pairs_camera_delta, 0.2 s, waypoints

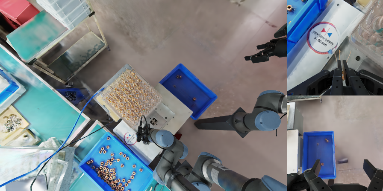R 538 -213 656, -29 -14 95, 76 -64 14, 88. L -9 256 897, -38 17 91, 11 -97 23, 6. Camera 1020, 1 -23 -97

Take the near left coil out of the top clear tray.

R: grip=+1 | L: position x=+2 y=+8 z=+27 rotation rx=-0.5 ry=+0.1 rz=-0.8 grip=-6
